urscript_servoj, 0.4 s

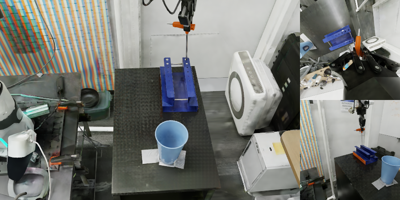R joints 23 12 -2 -105 -3 123 45, 602 222 229, 10 0 -100, 39 92 4, 19. Camera 437 -536 804, 4 62 -78, 100 -5 1
servoj([0.4029, 0.2132, -0.0406, -1.8264, -0.0481, 2.1447, 0.7939])
rq_move(199)

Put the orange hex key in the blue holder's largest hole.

servoj([0.4007, 0.2427, -0.0433, -1.8315, -0.0524, 2.1804, 0.7933])
rq_move(255)
